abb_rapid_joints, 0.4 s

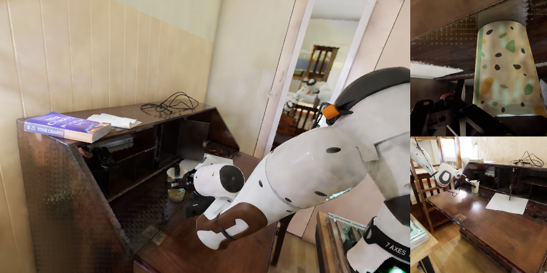R joints 64 66 -46 -124 50 199 33, 646 -12 62, 65 -49 -57, 60 80 -1, 88. Camera 353 589 505, 32 -89 -33, -90 -39 17
MoveAbsJ [63.6,66.0,-46.1,-123.9,50.0,199.2,33.0], vmax, fine, tool0;
g_MoveTo 87.5;

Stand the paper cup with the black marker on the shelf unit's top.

MoveAbsJ [64.0,66.6,-46.4,-123.8,49.9,199.0,33.7], vmax, fine, tool0;
g_MoveTo 87.8;
